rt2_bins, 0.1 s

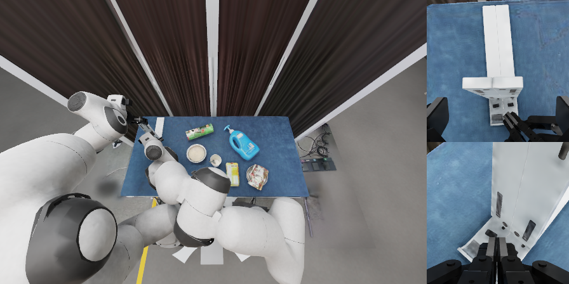R 439 423 66, 45 42 -79, 68 -73 0, 1. L 484 443 256, 32 -1 -95, -1 -100 1, 85. Camera 121 -1 898, 38 3 -93, 4 -100 -1

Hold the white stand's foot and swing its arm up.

0 128 128 128 128 128 128 255 128 128 128 128 128 128 1
